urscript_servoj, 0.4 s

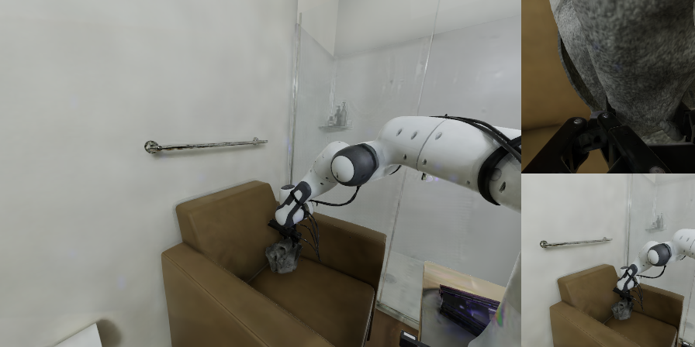R joints -20 77 -6 -67 -5 149 77, 662 -335 -182, 3 -20 -98, 100 -5 4, 52. Camera 195 455 399, 64 -74 -21, -75 -66 2
servoj([-0.3440, 1.3456, -0.1074, -1.1660, -0.0916, 2.5971, 1.3515])
rq_move(106)

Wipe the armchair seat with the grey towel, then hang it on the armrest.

servoj([-0.3553, 1.3779, -0.1004, -1.1033, -0.0853, 2.5797, 1.3291])
rq_move(212)
